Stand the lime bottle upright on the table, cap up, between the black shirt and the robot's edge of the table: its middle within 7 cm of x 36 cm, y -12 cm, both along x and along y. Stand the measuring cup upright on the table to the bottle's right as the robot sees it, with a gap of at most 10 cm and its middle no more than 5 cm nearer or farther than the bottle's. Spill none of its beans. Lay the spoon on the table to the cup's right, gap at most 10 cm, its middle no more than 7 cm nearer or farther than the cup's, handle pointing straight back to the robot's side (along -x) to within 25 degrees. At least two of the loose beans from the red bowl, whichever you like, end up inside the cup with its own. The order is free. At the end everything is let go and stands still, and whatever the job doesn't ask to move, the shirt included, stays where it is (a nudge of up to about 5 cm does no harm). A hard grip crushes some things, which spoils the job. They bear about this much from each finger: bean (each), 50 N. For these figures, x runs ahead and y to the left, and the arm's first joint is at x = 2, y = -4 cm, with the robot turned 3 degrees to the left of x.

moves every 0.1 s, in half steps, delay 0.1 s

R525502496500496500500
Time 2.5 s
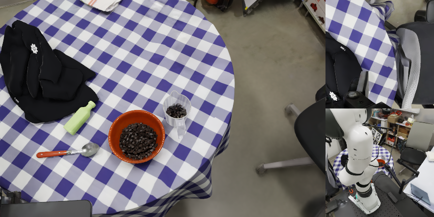C564 R340588335495600499401495511088e374495222

R550502491498490498500
R571502489498488498500
R567502488498488498500
R567504488498490498500
R570504486498490498500
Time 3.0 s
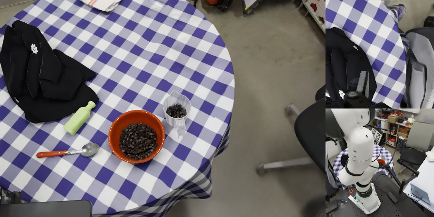C564 R355589333497600497400497502088e376495219

R568502486498488498500
R567502488498488498500
R567502488498488498500
R569502488498488500500
R568502486498488500500
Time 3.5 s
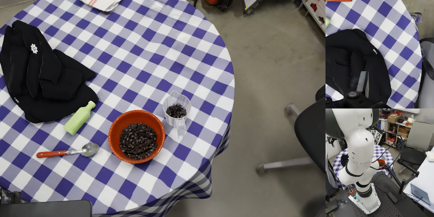C564 R373590330499600495400498490088e377495216

R567504488498488498500
R567504488498488498500
R567502488498488498500
R570502486498488500500
R566502486498488500500
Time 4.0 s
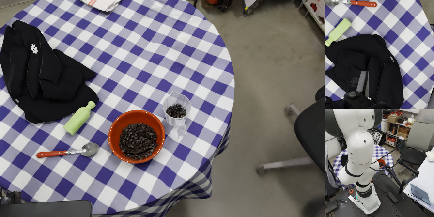C564 R391591327501600493402499479088e379495215

R567504488498488498500
R567502488498488498500
R567504490498490500500
R569504490498490500500
R569504492498488498500
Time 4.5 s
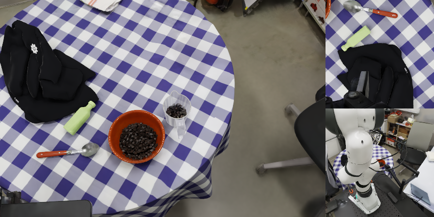C564 R409592324503600492405500469088e381495216

R567502492498488498500
R567502490498488500500
R569504490496488499500
R569504490496488497500
R569504490498488498500
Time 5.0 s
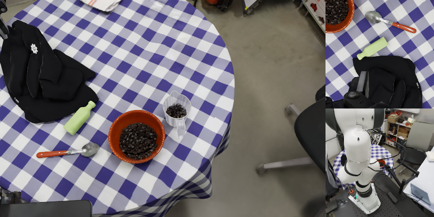C564 R427593321505599490409500458088e383495219

R540500495500494500500
R534502494498494500500
R535502496498492500500
R546502494498494500500
R527500497
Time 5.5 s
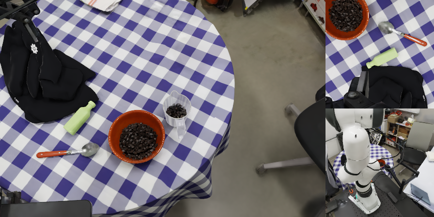C564 R439594319506599489412500452088e384495222

R516500499498496500500
R519502497
R525500496500496500500
R519500497
R514500499
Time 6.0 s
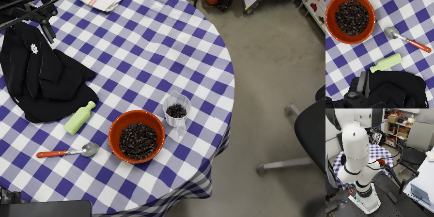C564 R443594318507599489414500449088e385495224

R515502497498498500500
R517502497
R517500497498498500500
R511498498
R504498499
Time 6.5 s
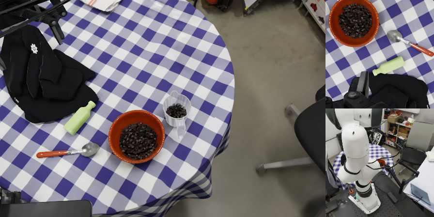C564 R446594318507599488414500448088e386495225

hold
hold
R494524499500506498500
R488546498502514498500
R482564499504524499500
R484560499506534499500
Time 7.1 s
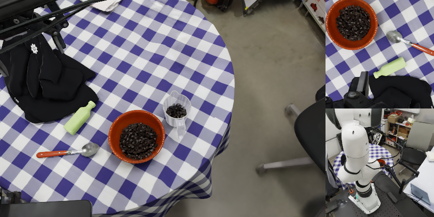C564 R444602317506599488409501458088e386495226

R482558499506536499500
R482560499504536499500
R482562499504536499500
R484560501504536499500
R482560499504536501493
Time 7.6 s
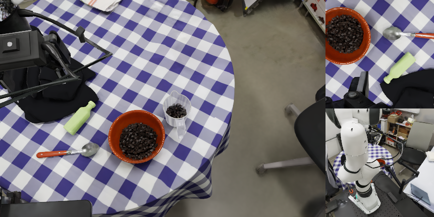C564 R440618317504599490400503491088e386496231

R482560499504536501493
R484560499504536499486
R482560499504536499492
R482560499504536501486
R482560499504536501493
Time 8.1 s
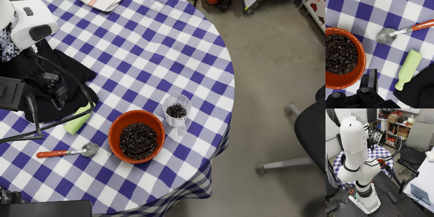C564 R435634316500600492403502526072e388497239

R484560501504536501487
R482560501502538500493
R482560499502538500487
R482560501502536500493
R480560500502536500487
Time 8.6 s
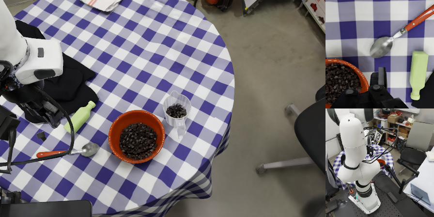C564 R430650315497600494418501558051e390500251

R482560501502536500493
R480560500502536500486
R480558498502536502493
R482558499502536502494
R484558501502536502500
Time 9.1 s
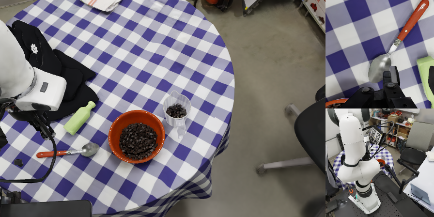C564 R425665314493600495443500582036e392507263

R484560501502536500500
R482560501500536502500
R490534500500522500500
R493528503502518500500
R492528501502524502500
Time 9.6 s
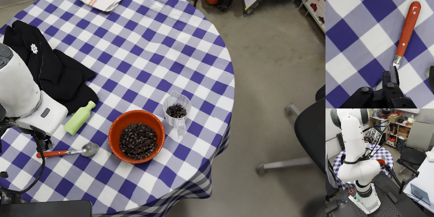C564 R422677314491600497467500594037e394514274

R490540498500522502500
R498524502500512500500
R495514503500510500500
R498514500500512500500
R498520500500512500500
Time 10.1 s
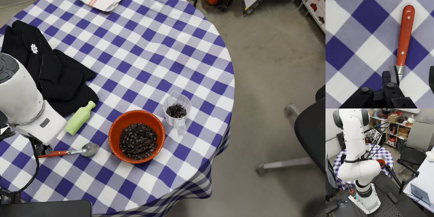C564 R420684314490599498480500598037e397518278

R500518502500510500500
R500512502500508500500
R500512500502508500500
R498514500502510500500
R500512500500508500500
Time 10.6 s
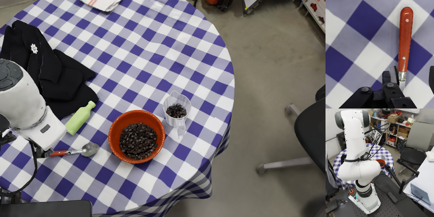C564 R419688314489599499489500599037e399521280

R502504502
hold
hold
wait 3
R500520498
R502542500
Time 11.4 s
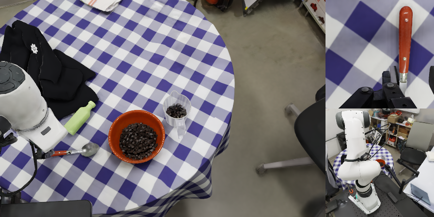C564 R419690314489599498490501600037e401524282

R504558503
R504550503
R501536504
R501516504
R501516504
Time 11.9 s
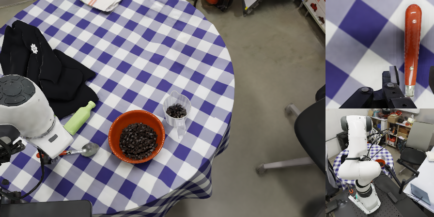C564 R419701314489599498490501600037e406532286

R500518502
R498522500
R500520500
R499514504
R499516504
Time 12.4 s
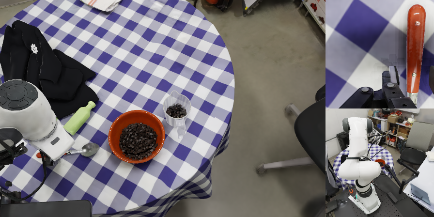C564 R419704314489599498490501600037e408536288

R500518502
R502512500
R502504502502502500464
R502502502502502500464
R500502502502500500466
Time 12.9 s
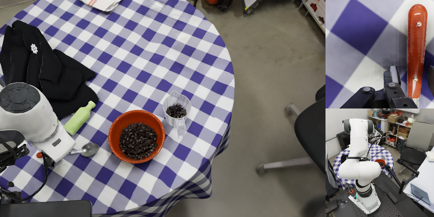C564 R419707314489599499491500600025e410538289

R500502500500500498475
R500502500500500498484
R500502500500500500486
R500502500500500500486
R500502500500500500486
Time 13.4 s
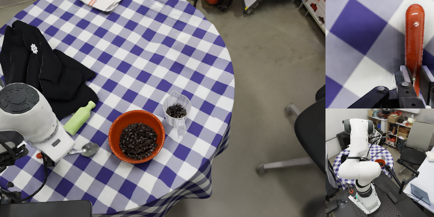C564 R419707314489599499491500600015e409536288

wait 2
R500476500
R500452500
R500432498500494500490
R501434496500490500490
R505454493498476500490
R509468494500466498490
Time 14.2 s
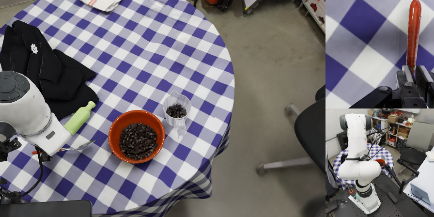C564 R420694314490599498481500598001e404527284

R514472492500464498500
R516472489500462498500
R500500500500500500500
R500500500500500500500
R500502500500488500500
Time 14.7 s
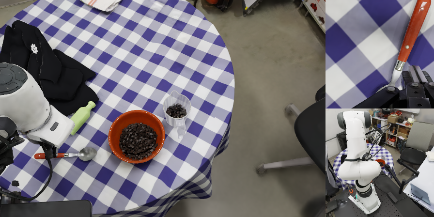C564 R421692313491600497462499592000e402523281

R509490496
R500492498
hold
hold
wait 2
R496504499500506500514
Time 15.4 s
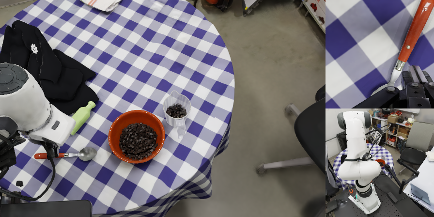C564 R422690313491600497460499592000e402524281

R494510499500512500509
R492514501500514500507
R494516501500514500500
R496512501502510500500
R496512501502510500509
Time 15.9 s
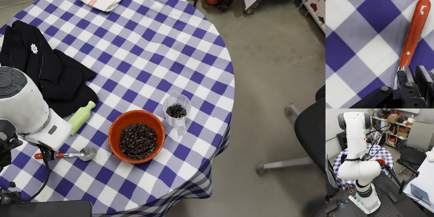C564 R420693312491600497470500596009e403525283

R496512499500514502509
R494514501500514502507
R493514503500514500500
R496512501500512500500
R496512501500510500509
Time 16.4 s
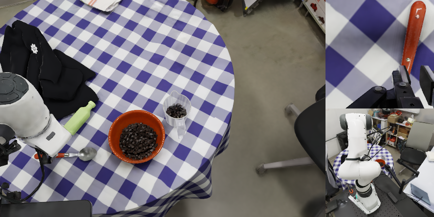C564 R419696312490599498482500598018e405528284

R495512503500512500509
R496516501500514500507
R496516501500514502500
R498512502502510502500
R500512502502506500509
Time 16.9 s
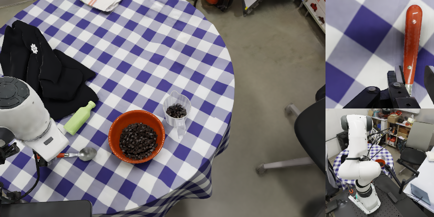C564 R418699312489599499493500600027e407531285

R498514500500502500509
R496516501500502500507
R497516504
R500516502
R500516500
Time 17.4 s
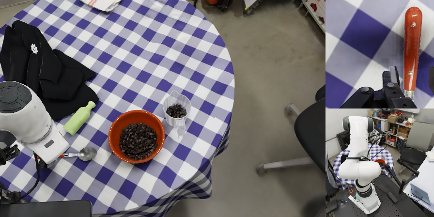C564 R417702312489599499495500600036e409534286

R500516502
R498510502
R500510502
R500510502
R502512502
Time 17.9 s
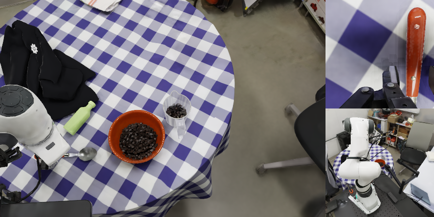C564 R417705312489599499495500600036e411536287

R502510500
R502508500
R500506502
R500508502
R500508502
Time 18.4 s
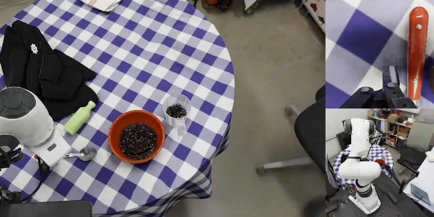C564 R417707312489599499495500600036e412538288

R500508500
R502508500
R502510500
R500500500
hold
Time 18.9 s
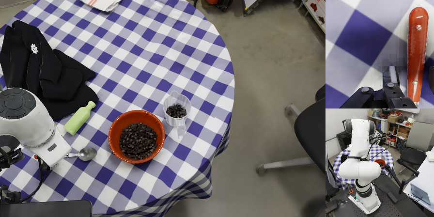C564 R417707312489599499495500600036e412539288

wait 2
R500498500500500500464
R500496500500500500464
R500496500500500500467
R500498500500500500476
R500500500500500500485
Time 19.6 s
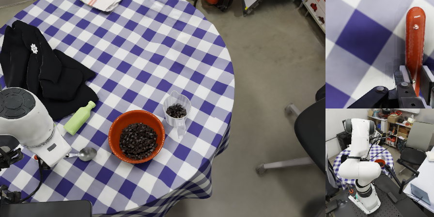C564 R417707312489599500495500600015e411537287

R500500500500500500486
R500500500500500500486
R500474500
R500450500
R500434498500494500490
R501440496500488500490
R507460493500476498490
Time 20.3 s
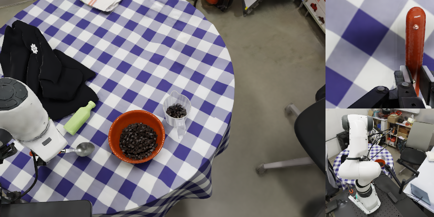C564 R417695312489599500491499600015e406528284

R511468494500466498490
R518476493498462498490
R520476491500462498490
R524482490500462498490
R529486487500464500490
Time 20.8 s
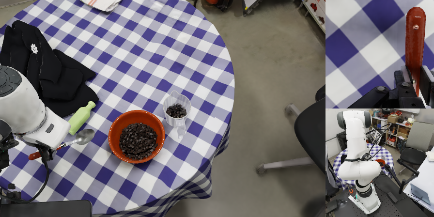C564 R421689311492600497457499590015e402522280

R532494490498464500490
R532496492500462500490
R530502491500462500490
R530504489500464500490
R532508492500462500490
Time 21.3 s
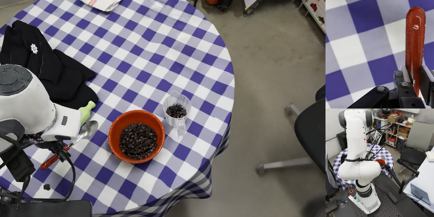C564 R429688308494600494428500569015e404521278

R530510491498462500490
R532514492498464500490
R530514491498462500490
R528518493500462500490
R528520493500464500490
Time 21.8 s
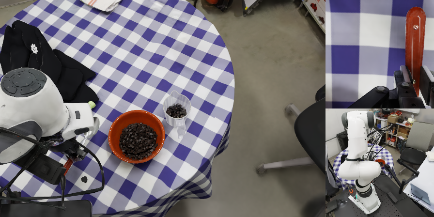C564 R436691305497600491408500539015e408524278

R526522493500464502490
R525522495498462502490
R527530495498468500490
R525536495498478500490
R517528497500488500490
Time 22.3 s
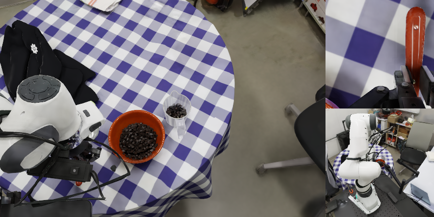C564 R442698303499599489400500510015e413529280

R511522498
R506520501
R504526501
R506524501
R504516501
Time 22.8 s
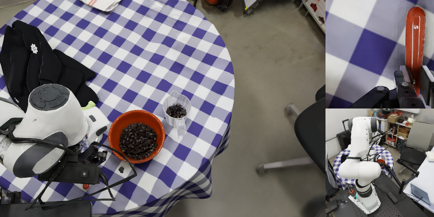C564 R444703303499599489400500508015e416535283

R504514503
R502516502
R502516502
R502512502
R502506502
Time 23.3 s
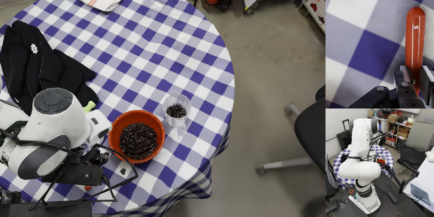C564 R444706303499599489400500508015e418538284

hold
R500502500502500500514
R500502500502500500514
R500502500500500500514
R500502500500500500507
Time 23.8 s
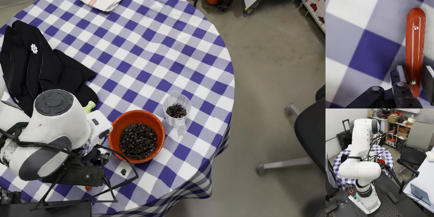C564 R445707303499599489400500508029e418538284

hold
hold
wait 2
R500476500498504502500
R500454502495506503500
R495438517488510508500
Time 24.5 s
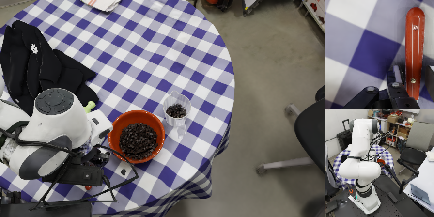C564 R445703303498599488401499511029e417536283

R493444529486514510500
R491462547484516509500
R493474552484516507500
R491480557484516507508
R491484561484516507508
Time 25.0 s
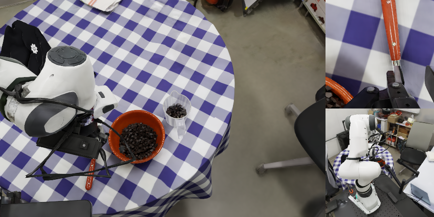C564 R442692315488596476404494526030e412531283

R493486560482516507515
R493486560482516507509
R491486561482514507516
R491486561483514505509
R493486562483516505507
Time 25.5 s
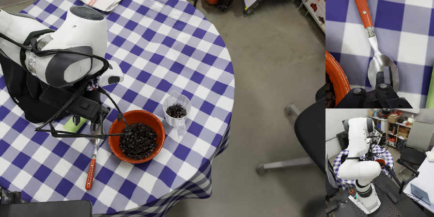C564 R440688331478591465409494541055e410538289

R491486557483514505500
R498490534489508504500
R497494530491506502500
R493492529489508502500
R493490535489508504500
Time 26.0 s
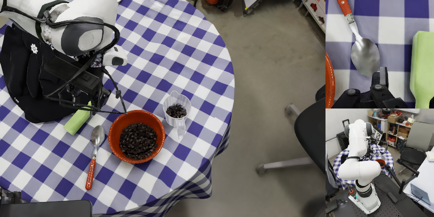C564 R439686341472586457413496550054e410548293

R495494530491506502500
R496500520493506503500
R493502515493504503500
R493504515493504503500
R493504515494504501500
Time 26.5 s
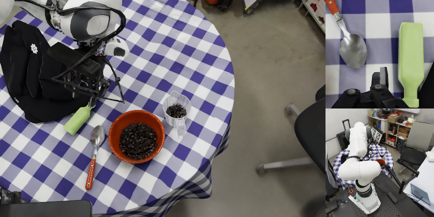C564 R438686347468582453416498554054e411557296

R493502515494504501500
R492502513494504501500
R494500509
R497500504
hold
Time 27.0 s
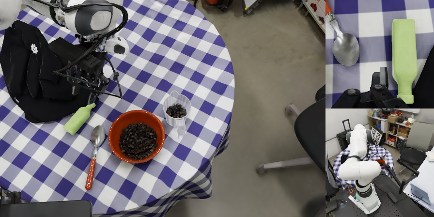C564 R437687349467581451417500556054e411562297

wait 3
R495514495
R490532488
R487548483
R487550481500502500500
R489542484
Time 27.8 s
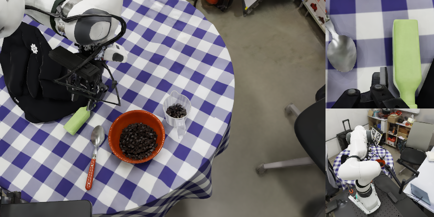C564 R434695345466580450418500557054e411564298

R490534486
R490528488
R493514495
R495512495
R495514495
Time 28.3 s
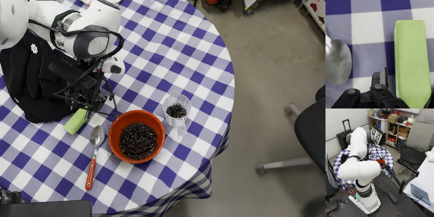C564 R432700343466580451418500557054e411566298

R493516493
R495516495
R495512495
R495514493
R495512495
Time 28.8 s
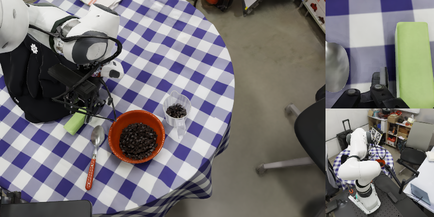C564 R431704340466580451418500557054e411567298

R498508500502500500460
R500504502502500500460
R500502500500500500460
R500502500500500500460
R500502500500500500467
